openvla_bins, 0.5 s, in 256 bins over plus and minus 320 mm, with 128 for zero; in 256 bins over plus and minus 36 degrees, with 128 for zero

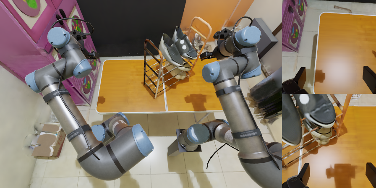R 409 -211 822, 1 2 100, 100 -4 -1, 87. L -309 -202 817, 0 3 100, 100 -9 1, 88. Camera 1073, -2 -49 -87

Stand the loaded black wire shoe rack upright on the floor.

131 91 116 131 108 96 255 178 111 111 98 119 94 255
